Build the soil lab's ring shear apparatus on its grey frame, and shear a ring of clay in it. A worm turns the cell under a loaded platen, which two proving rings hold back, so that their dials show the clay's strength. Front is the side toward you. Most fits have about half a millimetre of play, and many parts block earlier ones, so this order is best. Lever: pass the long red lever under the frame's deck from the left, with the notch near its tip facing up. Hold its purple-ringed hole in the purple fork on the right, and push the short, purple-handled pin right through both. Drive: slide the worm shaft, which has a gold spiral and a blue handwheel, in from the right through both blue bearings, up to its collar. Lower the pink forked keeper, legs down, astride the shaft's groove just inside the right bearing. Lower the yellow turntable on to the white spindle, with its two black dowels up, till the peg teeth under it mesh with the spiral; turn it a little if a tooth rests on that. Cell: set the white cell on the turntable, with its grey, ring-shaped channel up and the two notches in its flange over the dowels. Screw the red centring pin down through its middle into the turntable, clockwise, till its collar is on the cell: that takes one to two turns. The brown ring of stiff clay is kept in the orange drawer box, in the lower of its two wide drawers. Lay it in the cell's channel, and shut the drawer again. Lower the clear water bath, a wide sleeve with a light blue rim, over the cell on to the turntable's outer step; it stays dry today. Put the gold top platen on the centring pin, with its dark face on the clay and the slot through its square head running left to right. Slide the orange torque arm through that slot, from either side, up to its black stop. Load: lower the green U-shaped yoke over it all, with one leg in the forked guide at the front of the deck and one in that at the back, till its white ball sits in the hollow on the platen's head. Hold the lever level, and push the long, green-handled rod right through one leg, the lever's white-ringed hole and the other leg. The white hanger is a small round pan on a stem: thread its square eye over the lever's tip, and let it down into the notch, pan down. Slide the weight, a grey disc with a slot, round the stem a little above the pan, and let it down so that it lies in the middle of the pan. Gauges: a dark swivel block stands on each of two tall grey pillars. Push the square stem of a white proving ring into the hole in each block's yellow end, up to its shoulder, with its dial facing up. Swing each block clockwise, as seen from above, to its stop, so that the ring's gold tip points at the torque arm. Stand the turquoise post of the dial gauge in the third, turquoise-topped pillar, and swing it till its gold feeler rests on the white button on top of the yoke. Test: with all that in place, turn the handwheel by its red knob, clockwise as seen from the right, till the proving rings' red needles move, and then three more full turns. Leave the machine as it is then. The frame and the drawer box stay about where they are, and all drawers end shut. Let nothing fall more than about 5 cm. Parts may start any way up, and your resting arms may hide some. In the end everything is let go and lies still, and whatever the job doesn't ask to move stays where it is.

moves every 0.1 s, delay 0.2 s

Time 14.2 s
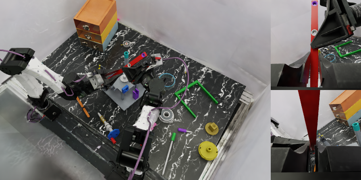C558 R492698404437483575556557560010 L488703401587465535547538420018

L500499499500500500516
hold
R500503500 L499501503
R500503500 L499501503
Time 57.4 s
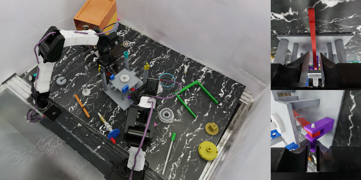C558 R499763406469569565549570449015 L474765441516598486571499570024

L499505500
L500505500
L500504500
L499504500
L500504500
L500504500
L500504500
L500504500
R500499501500500500516 L499504500
R500499501500500500516 L499504500
R500499501500500500515 L499504499
R495502494497498503500 L499504499
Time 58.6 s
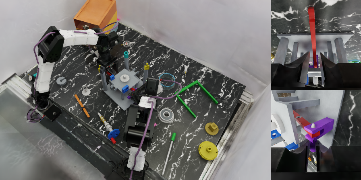C558 R500763407471569567549571449021 L474765441516598486571499570024

R494502494497498503500 L499503499
R495502494497498503500 L499502499
R495502494497498503500
R499495488497498503500
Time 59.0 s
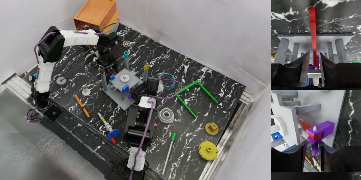C558 R500762408472568568550571450029 L474766440515598485571500570024

R504487482497498503500
R506482478497498503500
R504480475496497502500
R495491476494495503500
R487505476491493504500
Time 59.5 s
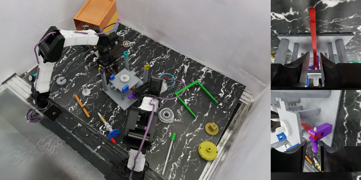C558 R506757408476566571549572450030 L474766440515598485571500570024

R484514477490493505500
R483516478490493506500
R483514479491493506500
R483514480491493506500
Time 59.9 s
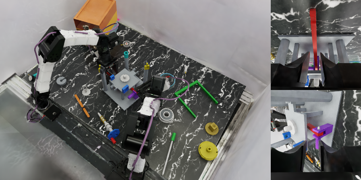C558 R508753407478565573550572451030 L474766440515598485571500570024

R485513481491494505500
R487512484492496504500
R491510487494497503500
R493508491496498502500
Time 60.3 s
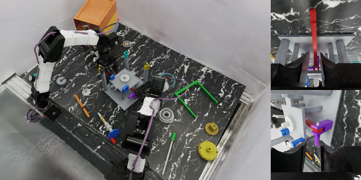C558 R506754405473567569550571451030 L474766440515598485571500570024

R496506495497499501500
R498505497
R499505498
R500504499
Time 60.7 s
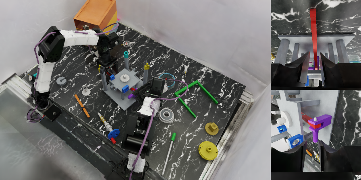C558 R504755403470569566549570449030 L474766440515598485571500570024

R501503500
hold
R501500502
R501500502
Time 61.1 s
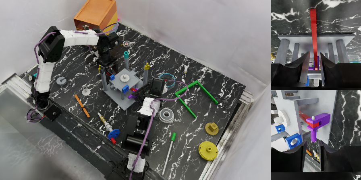C558 R504756402470570565549570448030 L474766440515598485571500570024

R501500502
R501500502
R501500502
R501500502
R501500502
hold
R501499502
R501499502
R501499502
R492498493499495498500
R483497484497490497500
R473497472494483494500
R467495462492478491500
R465492450491472486500
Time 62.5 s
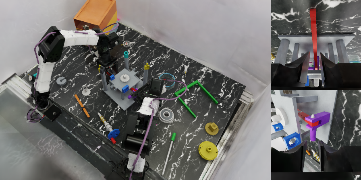C558 R502758400469571563552568449030 L474766440515598485571500570024

R465490443491468482500
R469491438490463477507
R474494435489460474507
R481497437487458473508
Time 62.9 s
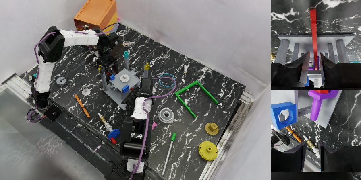C558 R490758388463580547572557460030 L474766440515598485571500570024

R488498439486457472500
R492498447484457473500
R493498454482456473500
R493500462479457473500
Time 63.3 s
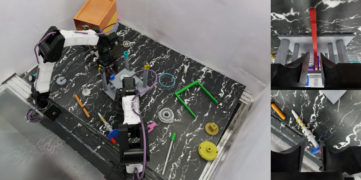C558 R480757373469592524594534492038 L474766440515598485571500570024

R493502466477458473500
R496501471480463475500
R500499475483467477500
R505495479487475481500
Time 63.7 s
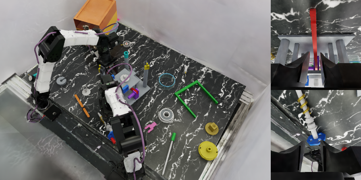C558 R472759366485599500594514531038 L474766440515598485571500570024

R508493483490480484500
R511492486492488488500
R512492488494493492500
R512492490495497494500
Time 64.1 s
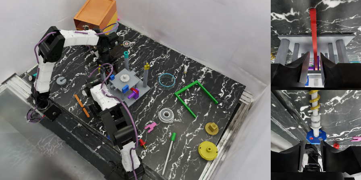C558 R469760363502599490584504554038 L474766440515598485571500570024

R510492491495498495500
R509492491495499496500
R508492491495499496500
R507493492496500497500
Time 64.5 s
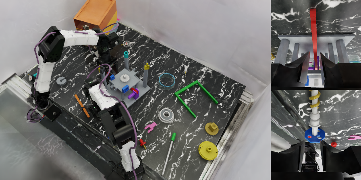C558 R470760362506599489582502557038 L474766440515598485571500570024

R506495493497500497500
R504498495498500498500
R502499497
hold
